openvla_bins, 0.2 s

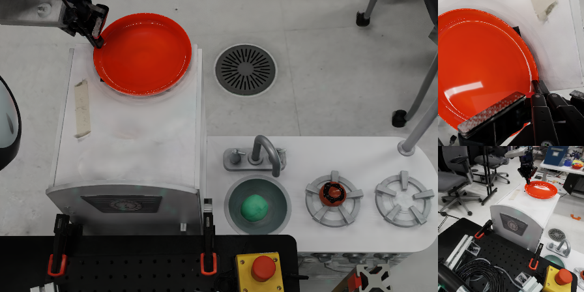R -229 -198 962, 29 49 82, -92 -11 38, 2. Camera 808, 0 -43 -90

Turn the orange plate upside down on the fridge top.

128 121 113 128 128 128 0
